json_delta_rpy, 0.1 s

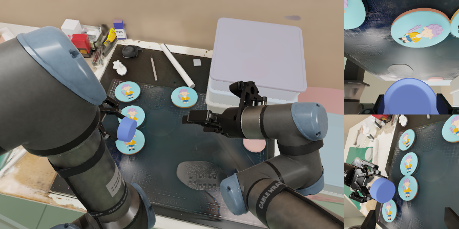R 382 48 217, 16 76 -63, 28 -65 -71, 88. L 366 268 122, -7 -86 -50, 100 -7 -2, 71. Camera -6 10 875, 52 13 -85, 25 -97 0

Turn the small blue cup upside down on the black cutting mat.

{"right": {"position": {"x": 0.0, "y": 2.9, "z": -1.5}, "rotation": {"roll": 0.3, "pitch": -0.1, "yaw": 0.0}}, "left": {"position": {"x": 0.9, "y": -3.5, "z": 0.3}, "rotation": {"roll": -1.2, "pitch": 0.2, "yaw": 0.1}, "grip": 0.60}}
